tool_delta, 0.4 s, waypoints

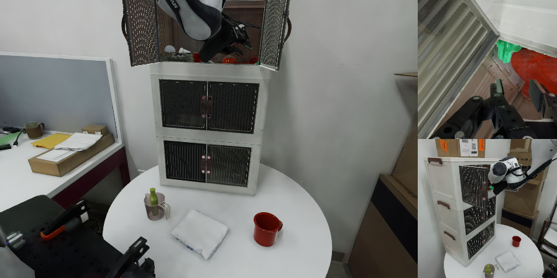R 130 -7 812, 77 39 51, -64 55 54, 37. Camera 624, 1 40 92, 100 -2 0

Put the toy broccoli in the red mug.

R495501512502498499499
